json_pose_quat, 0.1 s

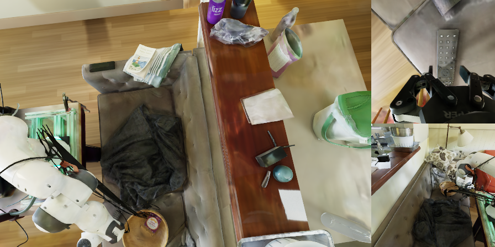R 139 -469 44, -5 -2 -100, 79 -62 -3, 62. Camera 681 -138 1354, 3 21 -98, 99 -13 0
{"arm": {"position": [0.139, -0.469, 0.044], "rotation": [0.002, -0.898, -0.438, 0.027], "gripper": 0.062}}

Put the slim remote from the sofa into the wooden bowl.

{"arm": {"position": [0.135, -0.476, 0.015], "rotation": [-0.004, -0.895, -0.444, 0.034]}}
